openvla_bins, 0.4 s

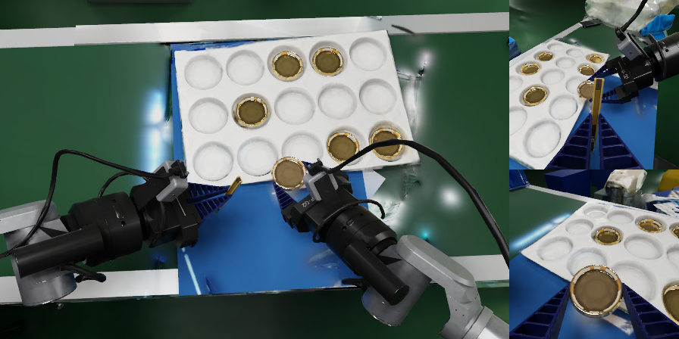R 67 10 851, -54 -55 64, 80 -57 19, 67. L -47 38 730, 83 -24 51, 46 82 -35, 10. Camera 879, 1 -30 -95

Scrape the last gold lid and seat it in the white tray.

148 98 158 123 140 156 63 71 143 157 85 48 119 0
